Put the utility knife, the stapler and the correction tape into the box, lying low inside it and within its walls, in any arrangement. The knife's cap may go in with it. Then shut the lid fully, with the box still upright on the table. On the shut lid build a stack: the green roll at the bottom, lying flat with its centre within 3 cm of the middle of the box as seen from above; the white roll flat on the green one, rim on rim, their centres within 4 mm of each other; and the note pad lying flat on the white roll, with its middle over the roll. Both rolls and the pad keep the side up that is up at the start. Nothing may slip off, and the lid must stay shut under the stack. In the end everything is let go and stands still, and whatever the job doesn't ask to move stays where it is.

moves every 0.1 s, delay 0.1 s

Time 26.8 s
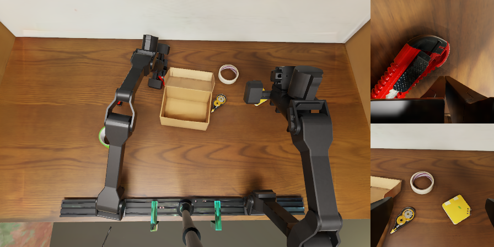C569 R568647338499562578600499502086 L486719395535583544519448583001

L500500500500500500505
L500500500500500500505
L492501494498499503505
L484502489496499506505
L478502484494498508505
L475502482493497508505
L475502481492496509505
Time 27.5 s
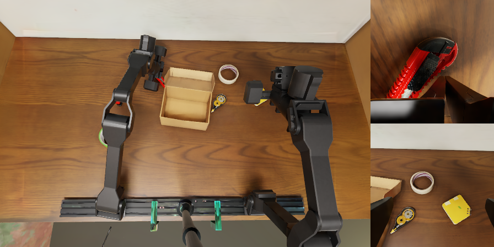C569 R568647338499562578600499502086 L480720390528588539521454586001

L476502480491495510505
L478502477490494510505
L480501476490494509505
L483502477491494508505
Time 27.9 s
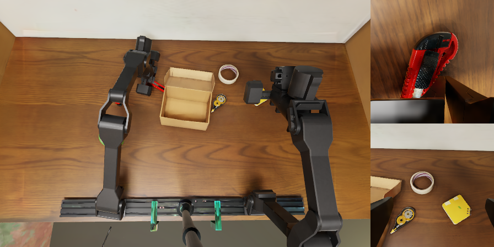C569 R568647338499562578600499502086 L469720380512595527520471593001

L486501480492495507505
L493501489495497504505
L498499496498499501505
L500500500500500500505
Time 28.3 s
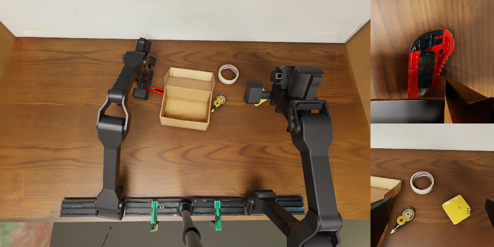C569 R568647338499562578600499502086 L466720375505598521518479596001

L500501500500500500505
L500500500500500500505
L500499500500500500505
L501500500500500500505
L500492501500500500505
L499483501500500500505
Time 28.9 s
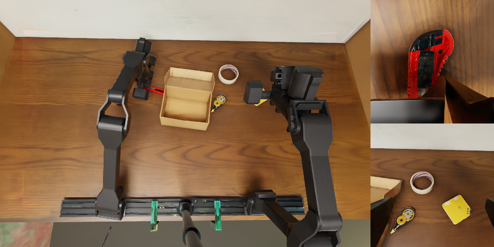C569 R568647338499562578600499502086 L466720376505598521518479596001

L502481496498501501536
L505483490495503501536
L509490486492505502521
L509497484490506502500
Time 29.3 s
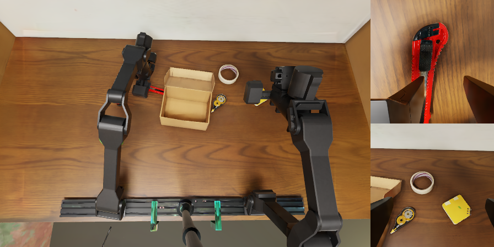C569 R568647338499562578600499502086 L467713373504599516520483597037

L507507487491504502500
L505512491494503501500
L502515497497501501500
L501516499
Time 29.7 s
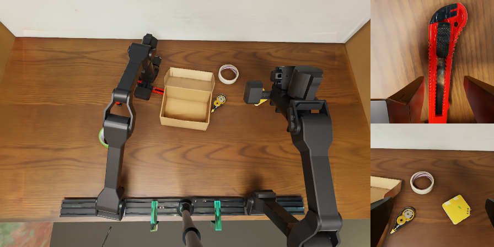C569 R568647338499562578600499502086 L470715369502600506526493596037

L500514500
L500512500
L499507500
L500503500
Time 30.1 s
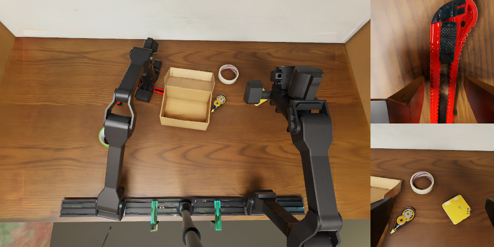C569 R568647338499562578600499502086 L470720369502600505526494596037

hold
hold
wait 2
L500500499500500500463
L500501499500500500463
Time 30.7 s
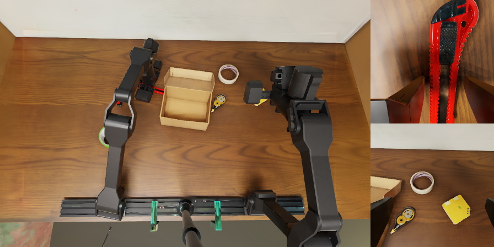C569 R568647338499562578600499502086 L470721369502600505526494596031

L500500499500500500477
L500499501500500500479
L490491502500500500479
L480482502500500500479
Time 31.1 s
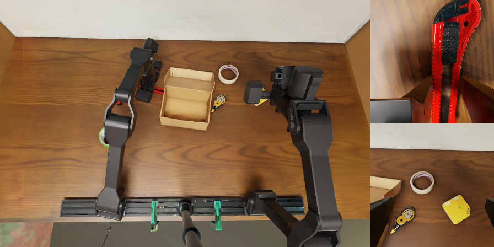C569 R568647338499562578600499502086 L470720369502600505526494596022

L475462503504500500490
L476446503508500499490
L487435502512500499490
L496431501514499498490
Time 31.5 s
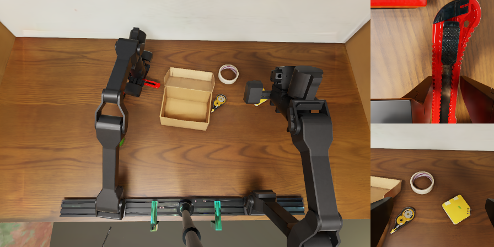C569 R568647338499562578600499502086 L461704370503599512525488596022

L504429497515500498490
L507430495516501498490
L523445484511505498490
L539461473504509499490
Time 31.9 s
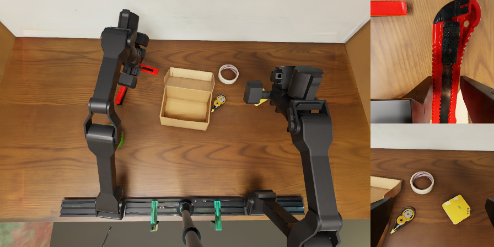C569 R568647338499562578600499502086 L463677369506595532526468591022

L551491465494512501490
L553512463488513503490
L552528464485514505490
L550533465486514506490
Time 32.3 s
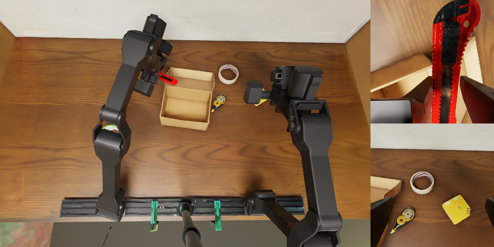C569 R568647338499562578600499502086 L483674356509597522542476588022

L548535466487514506490
L547536468487513506490
L535528475491510505490
L525519483495507503490
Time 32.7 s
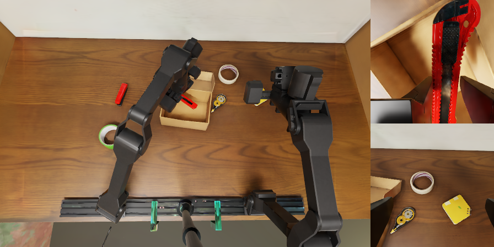C569 R568647338499562578600499502086 L502688342503600503559496581022

L511509493498503501490
L504503498
hold
hold
